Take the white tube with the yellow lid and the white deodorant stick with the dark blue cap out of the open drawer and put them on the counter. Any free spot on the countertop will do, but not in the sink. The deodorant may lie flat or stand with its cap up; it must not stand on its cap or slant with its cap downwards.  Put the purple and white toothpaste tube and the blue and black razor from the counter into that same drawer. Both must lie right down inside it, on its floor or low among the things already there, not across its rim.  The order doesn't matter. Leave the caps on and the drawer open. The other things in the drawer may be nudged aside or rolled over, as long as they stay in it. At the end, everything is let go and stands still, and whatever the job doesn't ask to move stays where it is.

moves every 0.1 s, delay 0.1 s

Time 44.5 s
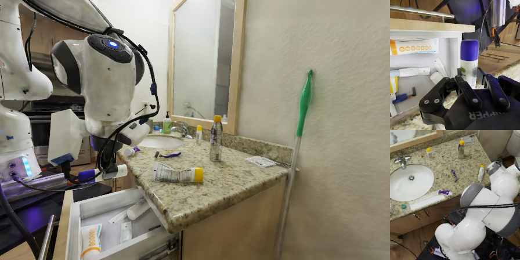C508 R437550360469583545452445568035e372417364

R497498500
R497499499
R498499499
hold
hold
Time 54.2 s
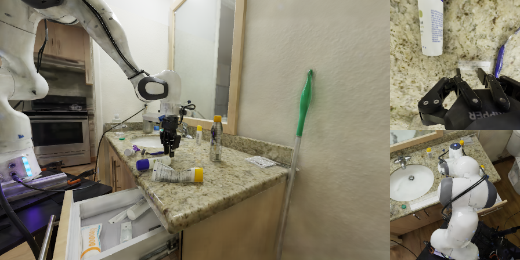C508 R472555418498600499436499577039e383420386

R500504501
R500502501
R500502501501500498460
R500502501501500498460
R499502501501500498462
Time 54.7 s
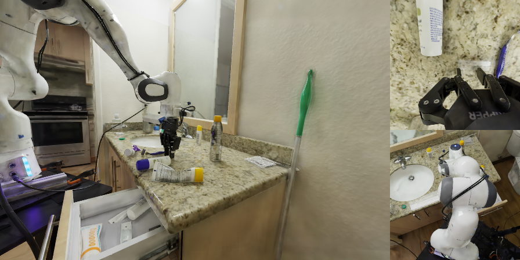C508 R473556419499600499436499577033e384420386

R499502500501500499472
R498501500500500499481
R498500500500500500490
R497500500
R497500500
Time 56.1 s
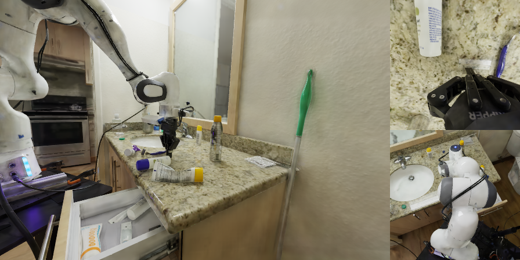C508 R473556419500600500436500577000e383420386

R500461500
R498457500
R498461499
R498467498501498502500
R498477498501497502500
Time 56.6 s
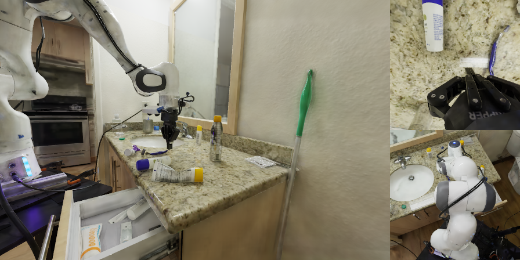C508 R473545419502600499437502578000e377416388

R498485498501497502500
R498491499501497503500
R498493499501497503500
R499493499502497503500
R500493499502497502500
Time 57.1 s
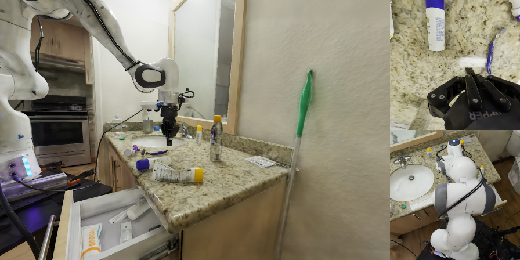C508 R472542419502600499437502578000e375415388

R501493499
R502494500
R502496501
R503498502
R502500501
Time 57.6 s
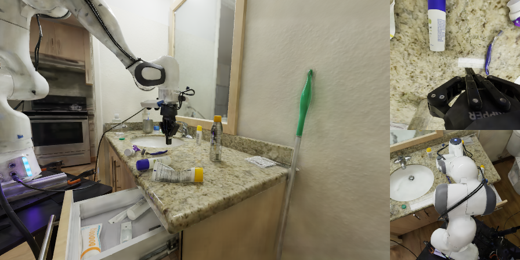C508 R472541419500600500435500576000e374414387

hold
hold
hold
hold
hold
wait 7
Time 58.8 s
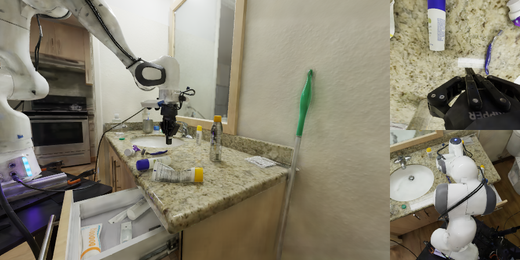C508 R472541419500600500435500576000e375414387

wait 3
R493501503500501500540
R486501506500501500540
R467504513500501500538
R450505520499501500529
R447513519499502499520
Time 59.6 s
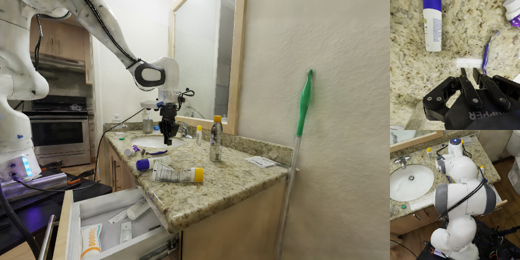C508 R469542421498600501435498576023e374414388

R452519515498502497511
R467522506498503496500
R479522501498503496500
R489520497498502497500
R495519497498502497500
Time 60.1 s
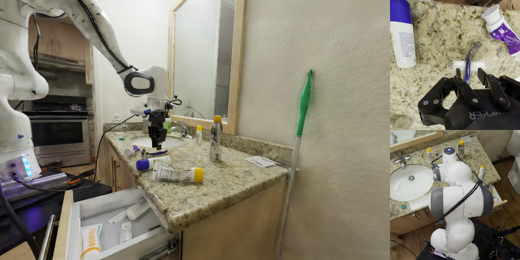C508 R456549426497600501435497576040e371412390

R498519498499502497500
R499520500499502497500
R498515501499501497500
R498510501499501497500
R498505501499501497500
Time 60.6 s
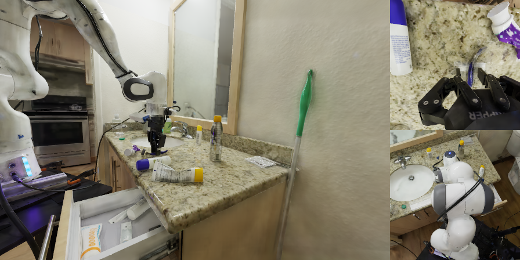C508 R456555425497600501436497576040e374414389

R498502501499501497500
R498501501498501497460
R498501501498501497460
R498501500499501497462
R497500500499501498472
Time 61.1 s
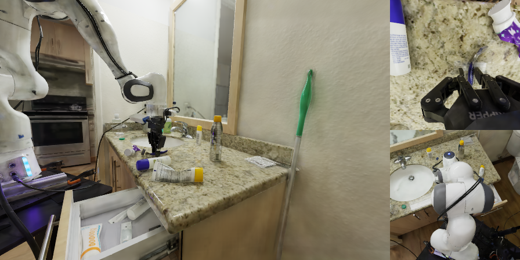C508 R456556426499600501436499577023e375414389

R497497497499501499481
R496497496499501499487
R496497496499500500487
R496497497499500500487
R497497497
R497497497
R497497497
R497497497
R497492497
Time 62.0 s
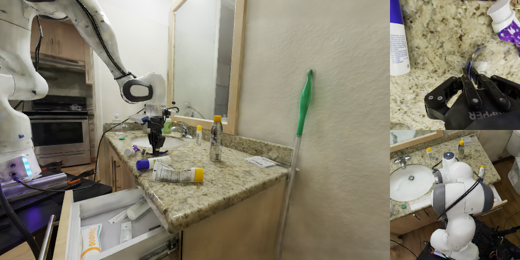C508 R456556426500600500436499577013e374414390

R498487498
R499478499
R498471500
R496466501
R496463501
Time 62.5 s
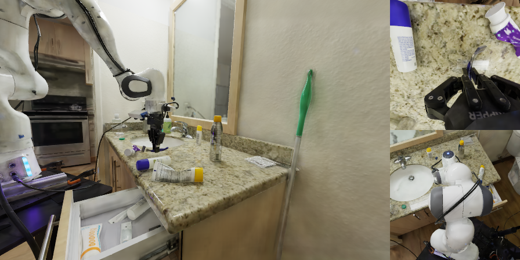C508 R457551425502600499437502578013e370412390

R496467501
R496472500501498502490
R497483500502498503490
R497491500502498503490
R497497501502498503490
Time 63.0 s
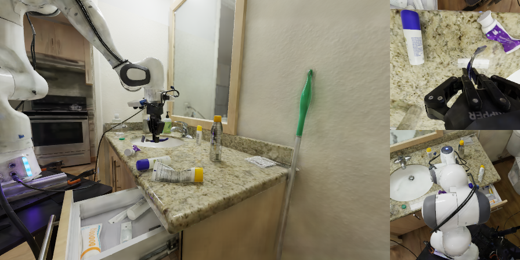C508 R456540425503600499438503578013e362409392

R497499501502497503490
R497500502502497503490
R497500502502497503490
R498499501501498503490
hold
